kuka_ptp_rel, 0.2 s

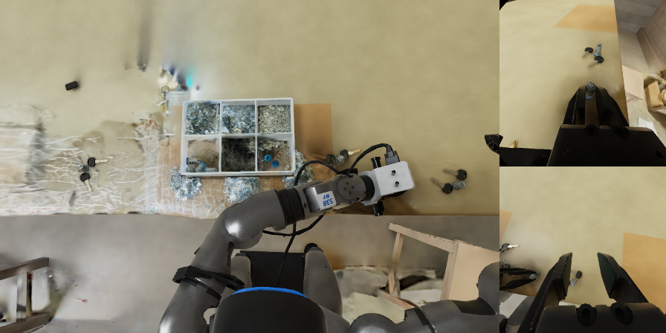R joints -87 -87 60 49 49 48 61, 327 -390 129, 63 11 -77, 18 -98 0, 36. L joints -91 -6 -78 41 -74 21 -3, 262 -261 21, 15 -87 -46, -98 -18 2, 13. Camera 150 6 701, 21 6 -97, 1 -100 -6

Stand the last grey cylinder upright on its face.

R: GRIP(36.3)
L: PTP_REL {A1 0.02, A2 -0.02, A3 0.03, A4 -0.16, A5 -0.04, A6 0.06, A7 0.20}
L: GRIP(0.0)
